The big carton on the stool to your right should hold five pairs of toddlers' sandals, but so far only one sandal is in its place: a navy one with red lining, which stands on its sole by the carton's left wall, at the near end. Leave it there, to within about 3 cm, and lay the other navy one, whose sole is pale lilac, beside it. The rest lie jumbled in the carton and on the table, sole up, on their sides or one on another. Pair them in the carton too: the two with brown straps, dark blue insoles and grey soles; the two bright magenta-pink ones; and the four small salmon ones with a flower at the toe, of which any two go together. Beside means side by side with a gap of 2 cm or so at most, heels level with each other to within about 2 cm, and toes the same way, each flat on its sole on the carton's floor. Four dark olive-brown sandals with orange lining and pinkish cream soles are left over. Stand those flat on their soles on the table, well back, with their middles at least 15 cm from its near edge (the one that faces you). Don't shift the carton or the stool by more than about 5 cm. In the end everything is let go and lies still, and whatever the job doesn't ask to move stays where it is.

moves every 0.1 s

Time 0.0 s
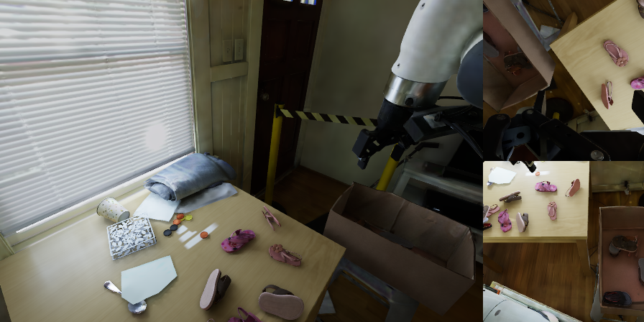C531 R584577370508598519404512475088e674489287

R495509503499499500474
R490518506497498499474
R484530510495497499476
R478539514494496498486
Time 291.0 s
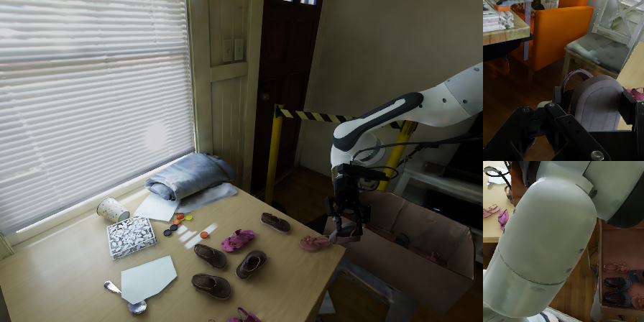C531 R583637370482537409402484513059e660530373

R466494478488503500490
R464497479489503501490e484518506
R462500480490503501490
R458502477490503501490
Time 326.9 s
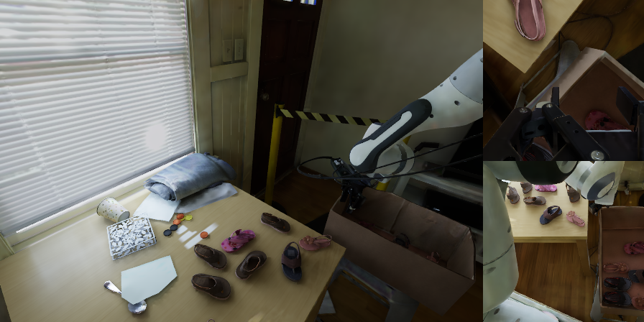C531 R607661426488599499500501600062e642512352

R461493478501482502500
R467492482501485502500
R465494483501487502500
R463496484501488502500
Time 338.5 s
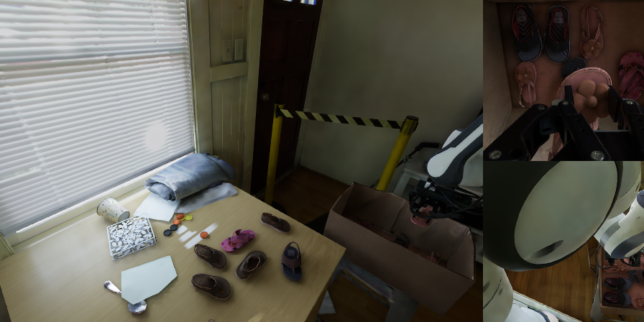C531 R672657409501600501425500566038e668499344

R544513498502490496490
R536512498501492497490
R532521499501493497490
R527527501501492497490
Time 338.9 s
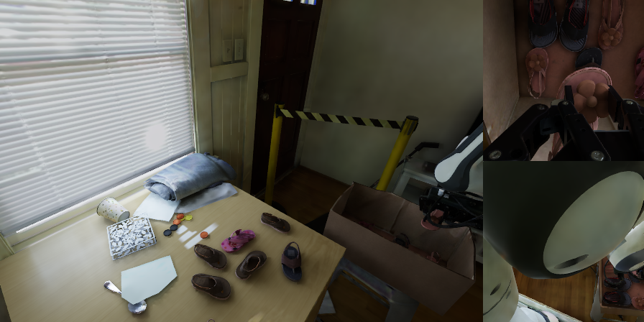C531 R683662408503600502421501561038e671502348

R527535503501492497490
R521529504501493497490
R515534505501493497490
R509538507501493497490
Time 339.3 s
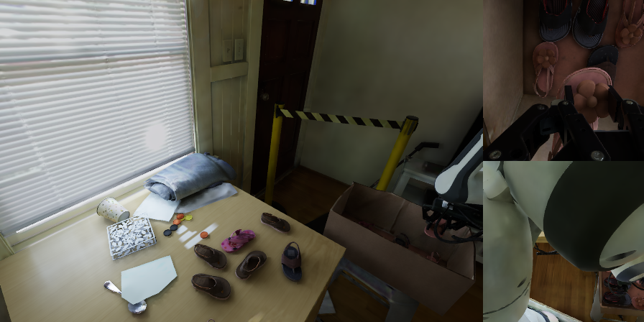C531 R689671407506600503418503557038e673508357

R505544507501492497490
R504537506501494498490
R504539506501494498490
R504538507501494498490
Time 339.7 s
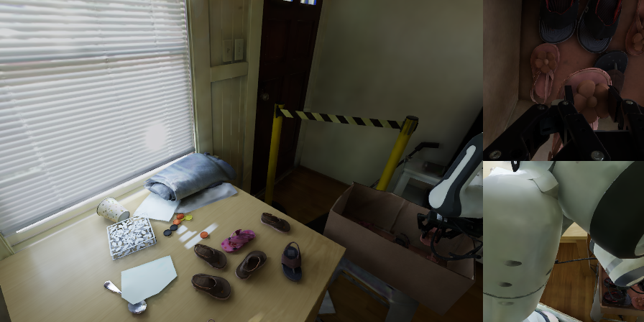C531 R689683407508600504415504553038e673517366

R503536508501494498490
R502529507501494499490
R502525507501495499490
R502521507501495499490
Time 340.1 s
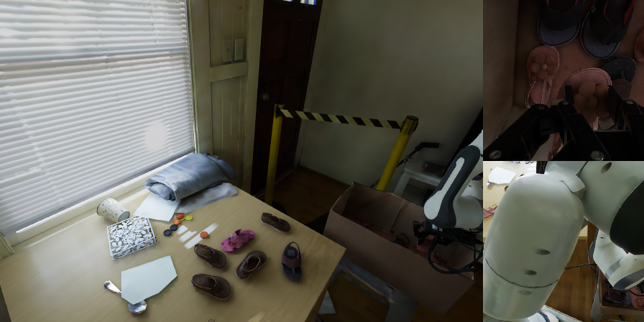C531 R689692407509599504414506550037e673526372

R502517507501496499490
R502515507501496499490
R501512506501496499490
R501509506501496500490
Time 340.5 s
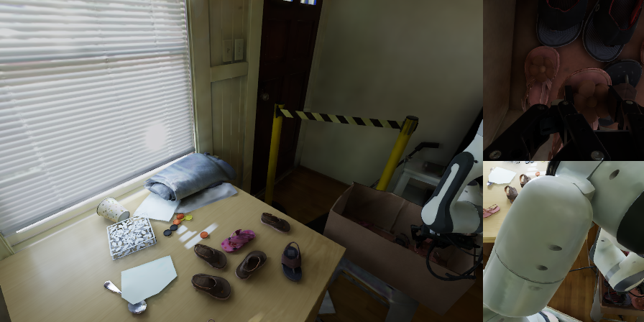C531 R690696408510599505413506549037e672530375

R501508505501496500490
R501507505501496500490
R501508505501497499490
R501506505
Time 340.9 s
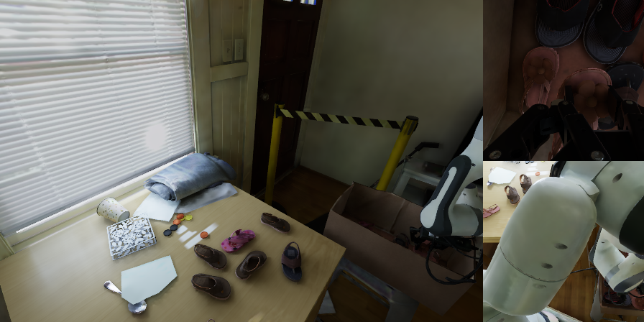C531 R690699408510599505412506547037e672533376

R501504505
R501501505
R500499505
R500498504
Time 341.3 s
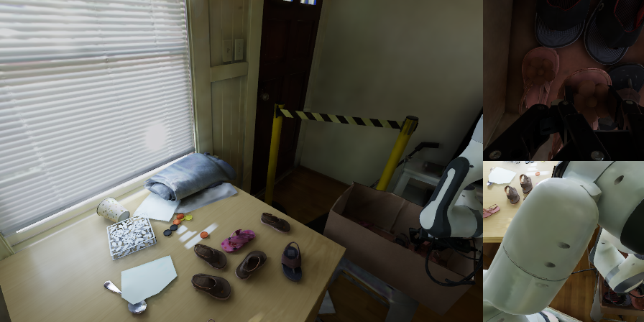C531 R690700408510599505412506547037e672534376

R500498504
R501498503
R501498502
R502498501
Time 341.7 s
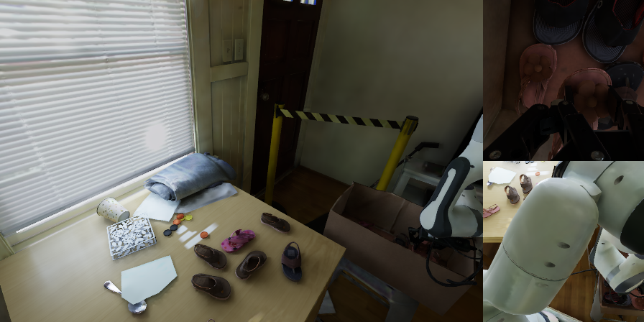C531 R689700409510599506411506545037e672534376

R502499500
R501499500
hold
hold
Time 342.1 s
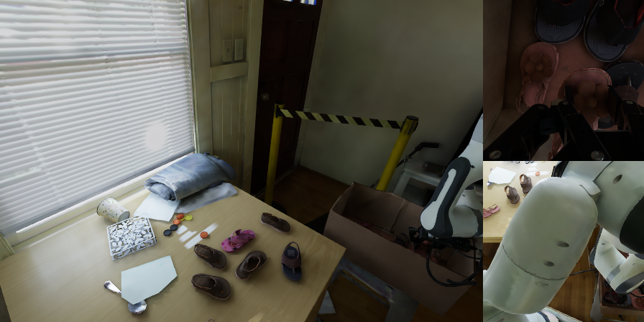C531 R690700409510599506411507546037e672534376

hold
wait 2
R502508501
R504517502
R506526503499499500490
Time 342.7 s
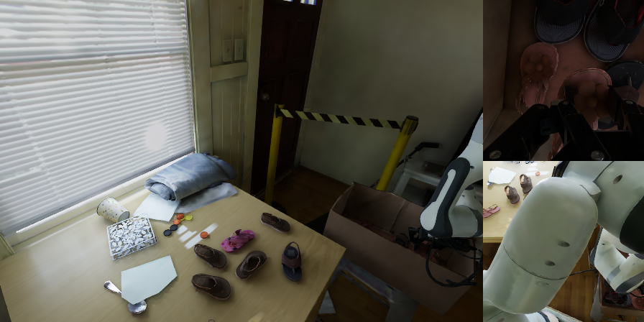C531 R690701409511599506411507546037e672535377

R507534504
R506529504
R505529504
R504527505
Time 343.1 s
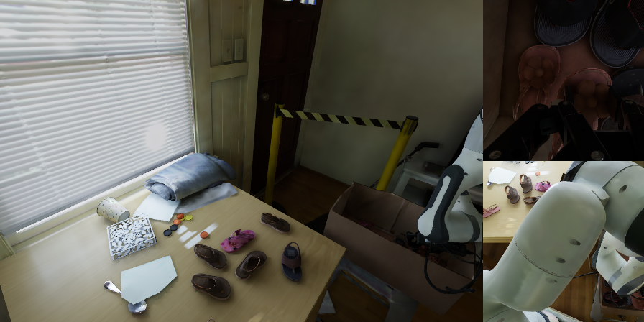C531 R691708410511599505411508545037e672542380

R503521504
R502520504
R501518503
R501517502
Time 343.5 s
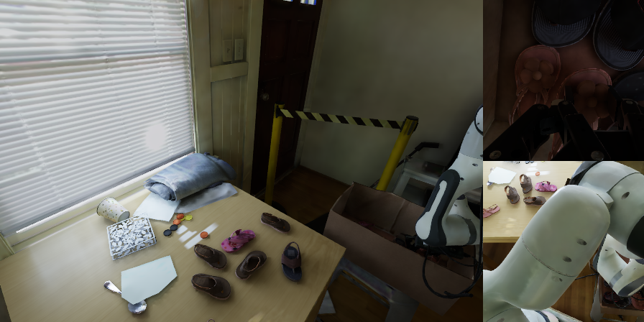C531 R692712410512599505411508545037e672546381

R501517502
R500514501
R500514501
R500514501
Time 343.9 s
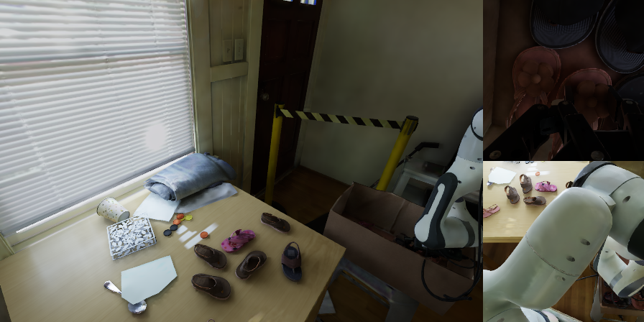C531 R692715410512599505411508544037e672549382

R499514501
R499511501
R499509501
R499507501
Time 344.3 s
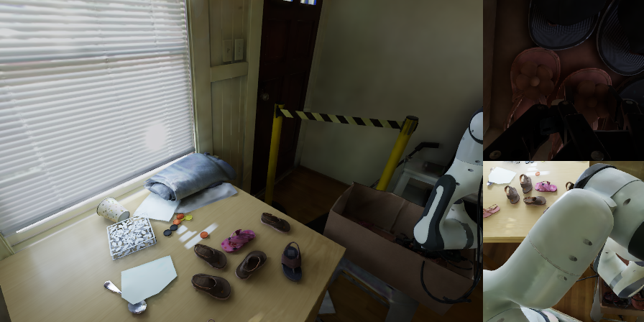C531 R692717411512599505411509544037e672551382

R499506501
R499505500
R498505500
R498505500501500502516
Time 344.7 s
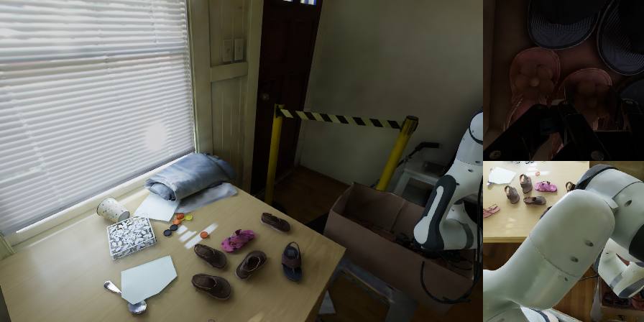C531 R693717411511599505411508545037e673551382

R498504500501500502516
R499502500500500501516
R500501500500500501509
hold
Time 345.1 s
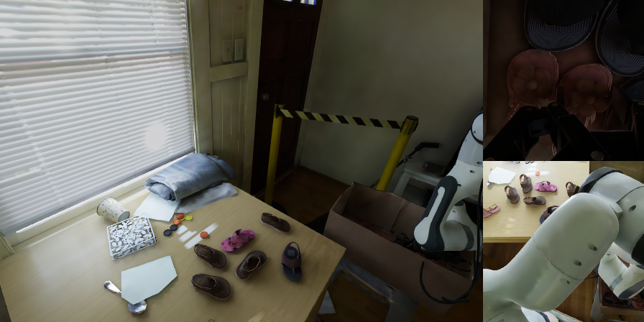C531 R692718411510599506411506546053e675552383

hold
hold
hold
hold
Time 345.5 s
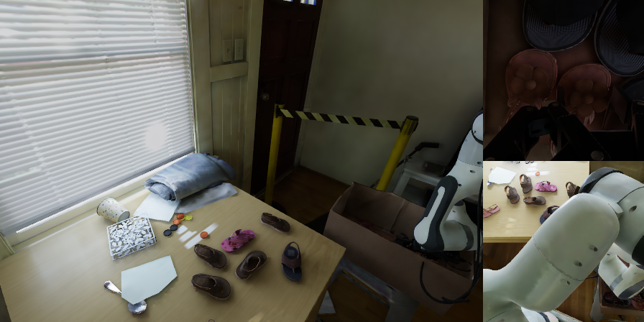C531 R692718411510599506411506545053e675552383

hold
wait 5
R499489499
R498479498
R497461498
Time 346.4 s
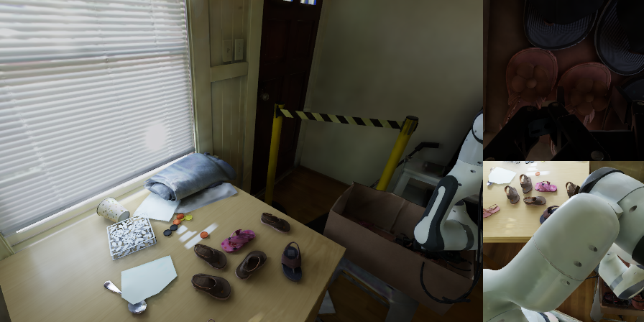C531 R692717411510599506411506545053e675551382

R497445497
R497433495499502500511
R497425492498504500511
R497418489497508500508
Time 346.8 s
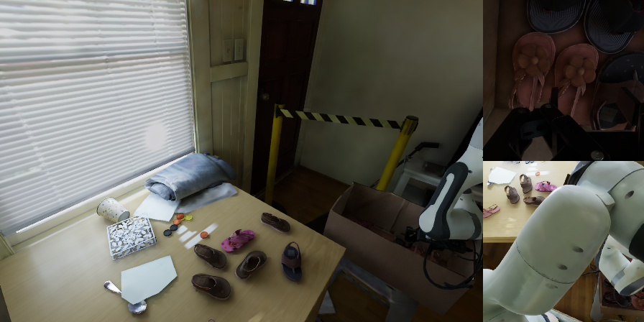C531 R692703413509599508412504546064e676538378

R498412488497511501500
R497431487498510501500
R492429486498512501500
R489427484498514501500
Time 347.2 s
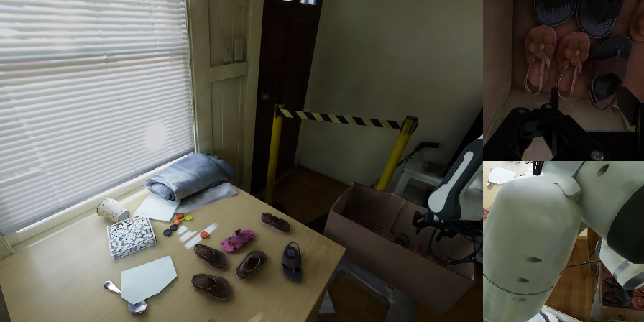C531 R692684413509599507415503553064e675520367

R474427482498517501500
R458425481499518502500
R461444482499514502500
R457458481499513503500
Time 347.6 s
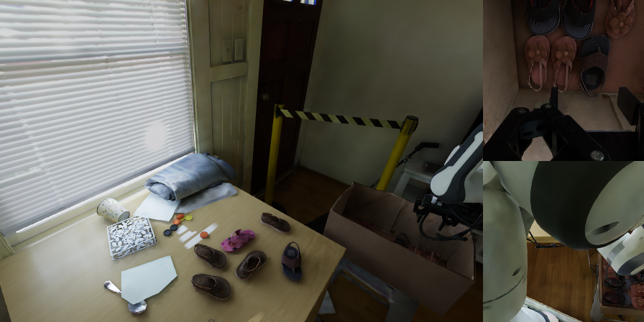C531 R683667411509599506422503563064e667506354

R459470480499514503500
R458475481499515503500
R466480485499513502500
R462482485499512502500
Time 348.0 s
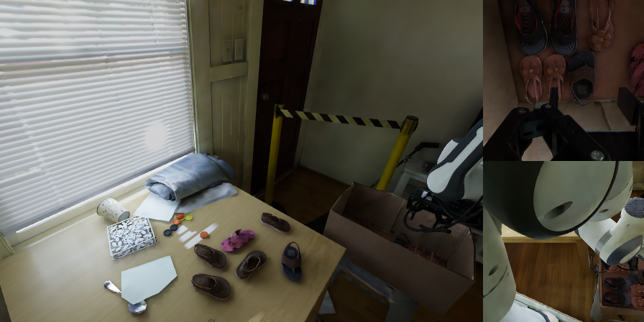C531 R673662408508600505429502570064e662502347

R460484485499513502500
R454485485499513502500
R462487487499511502500
R460489487499511503500
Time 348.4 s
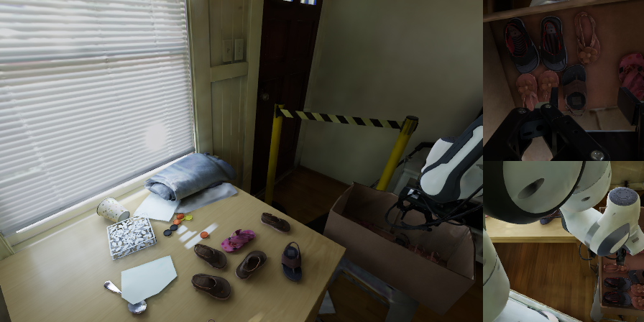C531 R661660405508600504435502576064e658500343

R460490486499512503500
R455491485499512503500
R462491487499510502500
R459491487499510502500
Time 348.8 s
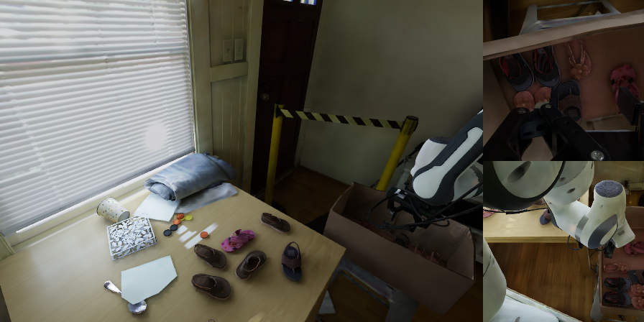C531 R650660402507600504440501580064e654500340

R458491487499511502500
R454491487499512502500
R462491490499510502500
R460492491499510502500
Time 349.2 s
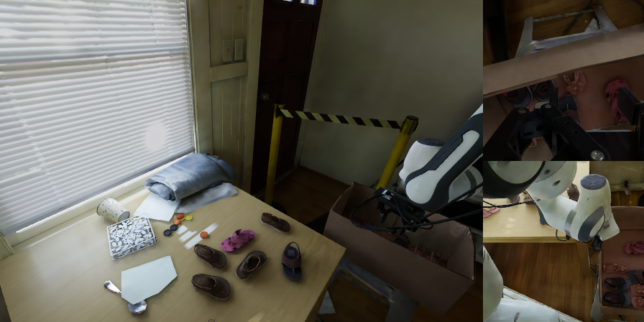C531 R638660399506600504446500584064e649500338

R458492491499511502500
R453493490499512502500
R460493492499510502500
R458495491499510502500
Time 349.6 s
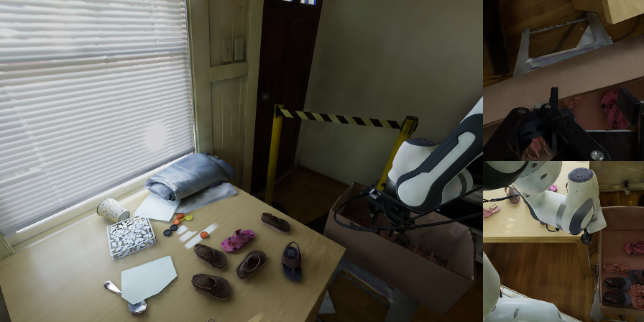C531 R627659397505600504452499588064e646500335

R457496491499511501500
R451497490498512501500
R459498492498510501500
R458500492498510501500
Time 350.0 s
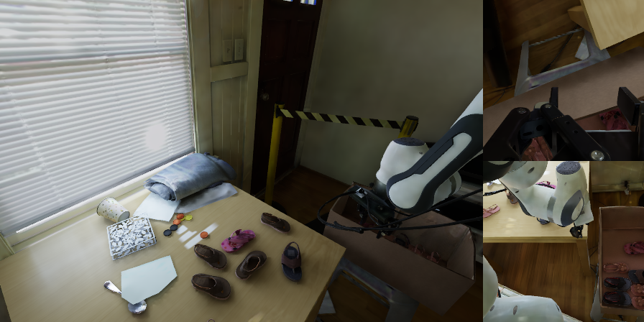C531 R616657394503600503458498591064e643500332

R457502492499511501500
R452502491499512500500
R460502492498510500500
R457503492498511500500
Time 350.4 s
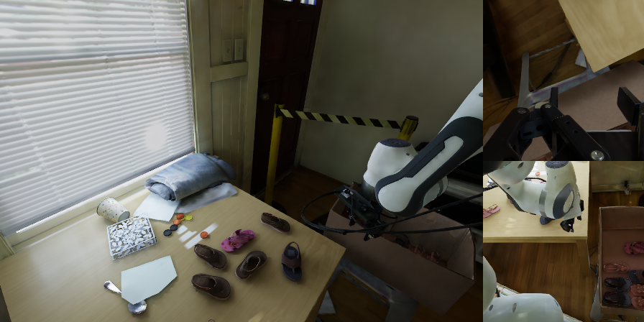C531 R605658391503600503465498594064e639501331

R456503492498512500500
R451504491498514501500
R459504492498511500500
R457505491498510500500
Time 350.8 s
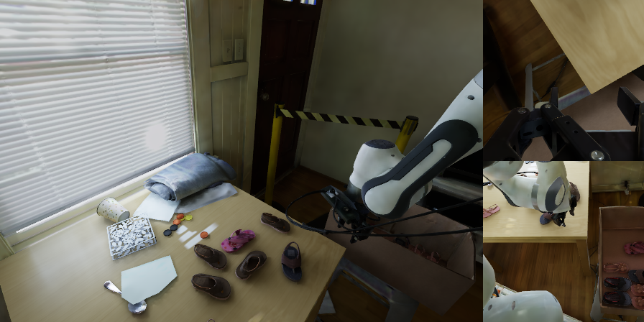C531 R593658389502600502473498596064e634503329

R455505491499510500500
R450506490499510500500
R458505491499508500500
R457507490498509500500
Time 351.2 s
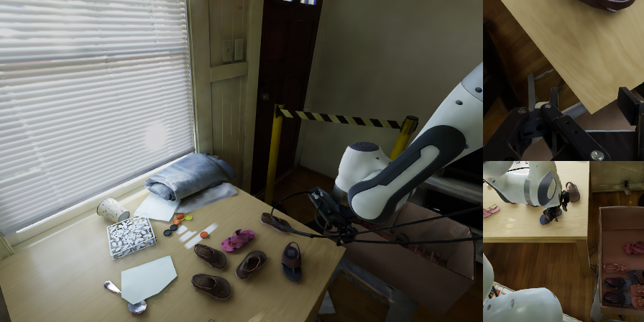C531 R582659387501600503478498598064e629506328

R456508491498510500500
R451509490498510500500
R459508491498509500500
R457510490498509500500
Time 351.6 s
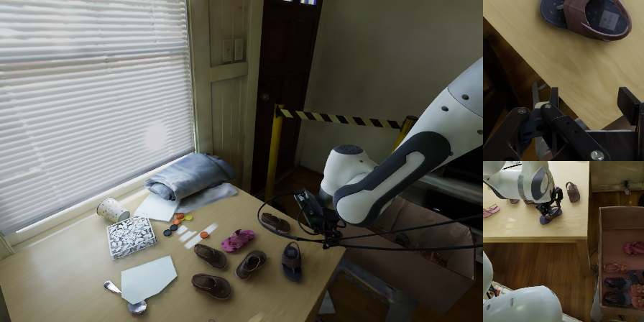C531 R571661385501600502484498599064e624510327

R459510490498509500500
R459510491498510500500
R465509492498508500500
R469508492498508500500
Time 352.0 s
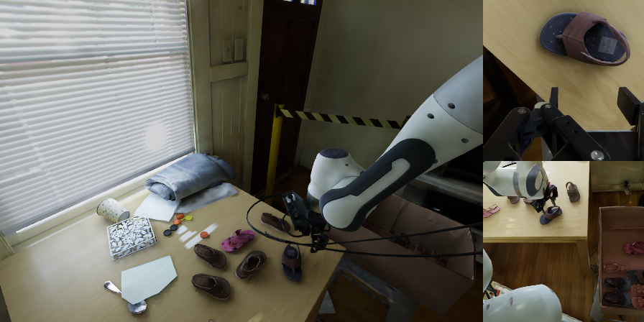C531 R561663383500600502489499599064e619514326

R473507492498507500500
R476506492499507500500
R478505492499506500500
R480504492498506499500
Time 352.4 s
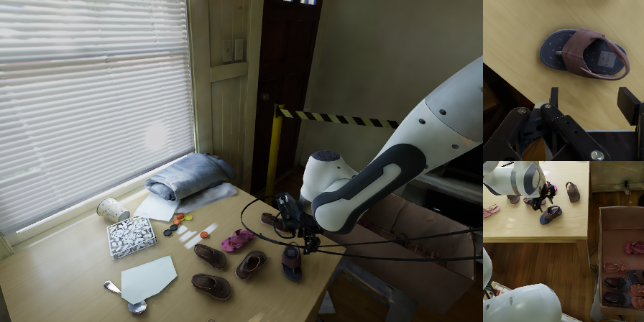C531 R557664382500600502492498600064e617516326

R484504493498505499500
R485503493498505500500
R485503493498505500500
R484503492498505500500
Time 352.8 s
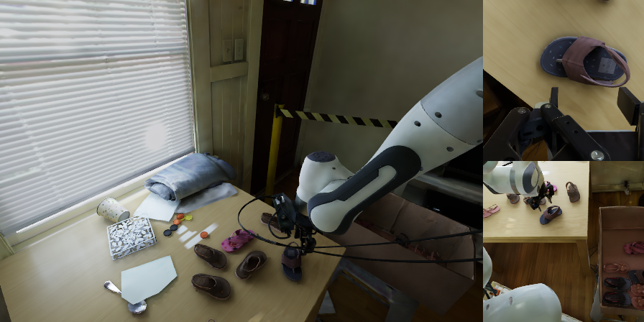C531 R554665382500600501494499600064e615518326

R485503492498505500500
R488502492499504500500
R491502492499504499500
R492502493498504499500
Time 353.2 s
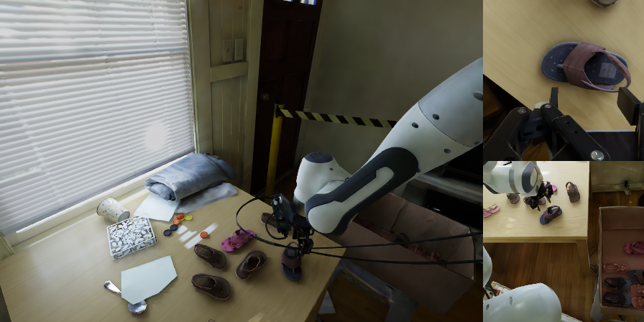C531 R552665381500600501495499600064e615518326

R493501494498504499500
R494501494499503500500
R494501495
R497501497
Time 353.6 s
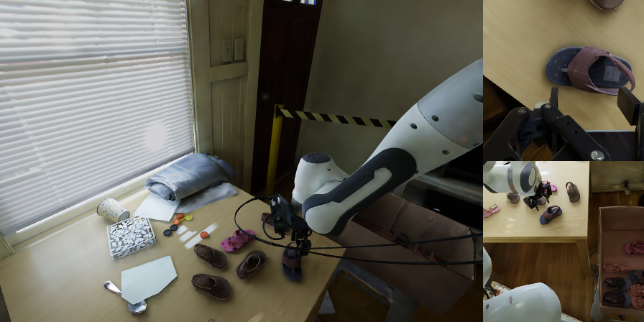C531 R550665380500600500497500600064e614519325

hold
hold
R501499502
hold
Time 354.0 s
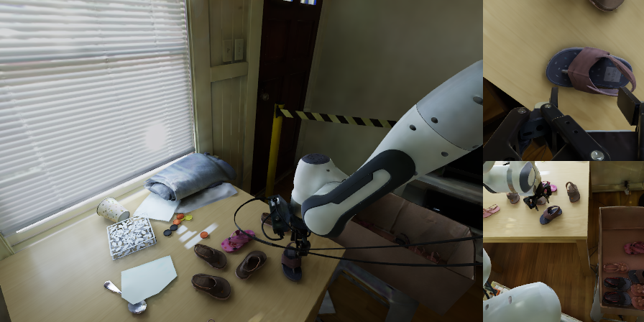C531 R550666380500600501498500600064e613519324

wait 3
R500508499
R500517499
R500528499
R499537500
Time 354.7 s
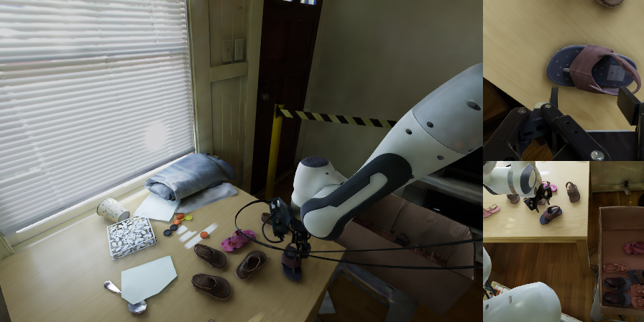C531 R551669379502600500499500600064e612521325

R496537502
R495535504
R494531505
R494526505500498503500
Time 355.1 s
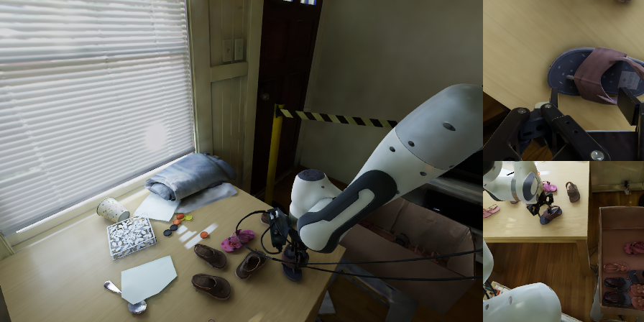C531 R552679379503600500499500600064e608528326

R494519505500498503500
R494516505500498503500
R494514505501499503500
R494513504501499503500
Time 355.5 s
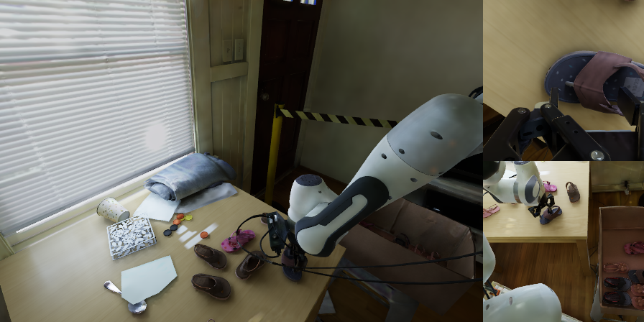C531 R552683379503600499499501600064e607531328

R495514503501499503500
R495511503501498503500
R495511503501498503500
R495511503501499503500
